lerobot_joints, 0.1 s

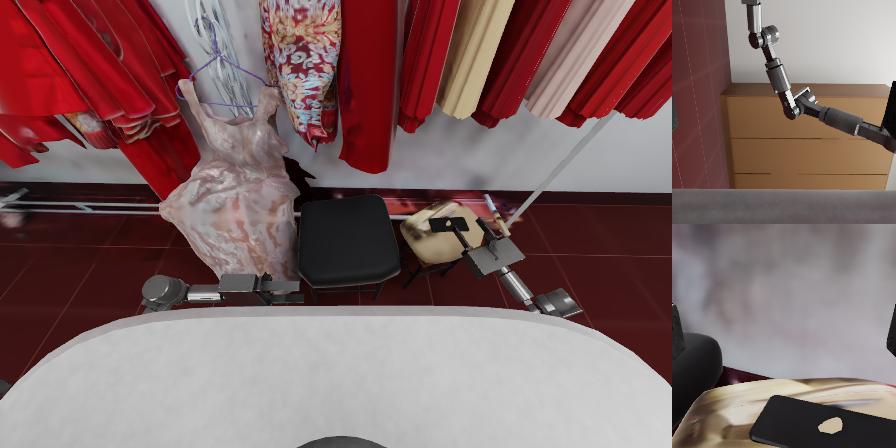R joints 95 -51 -106 -69 -4 -32 42, 519 -476 133, 94 35 4, 35 -94 2, 94. L joints -71 -78 108 -118 -93 68 -7, 253 107 219, 1 -100 0, 1 0 100, 94. Torso joints 16. Base. Camera 65 2 826, 56 0 -83, 0 -100 0
{"right_j1.pos": 95.4, "right_j2.pos": -50.9, "right_j3.pos": -105.6, "right_j4.pos": -68.6, "right_j5.pos": -4.4, "right_j6.pos": -32.0, "right_j7.pos": 41.8, "right_grip.pos": 100, "left_j1.pos": -71.3, "left_j2.pos": -77.7, "left_j3.pos": 108.4, "left_j4.pos": -118.0, "left_j5.pos": -92.7, "left_j6.pos": 67.8, "left_j7.pos": -7.1, "left_grip.pos": 100, "t1.pos": 15.9, "forward.pos": 0.0, "left.pos": 0.0, "turn_left.pos": 0.0}

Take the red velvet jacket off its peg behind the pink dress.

{"right_j1.pos": 94.7, "right_j2.pos": -51.0, "right_j3.pos": -105.1, "right_j4.pos": -68.2, "right_j5.pos": -5.7, "right_j6.pos": -34.0, "right_j7.pos": 43.4, "right_grip.pos": 100, "left_j1.pos": -71.3, "left_j2.pos": -77.7, "left_j3.pos": 108.4, "left_j4.pos": -118.0, "left_j5.pos": -92.7, "left_j6.pos": 67.8, "left_j7.pos": -7.1, "left_grip.pos": 100, "t1.pos": 15.9, "forward.pos": 0.0, "left.pos": 0.0, "turn_left.pos": 0.0}
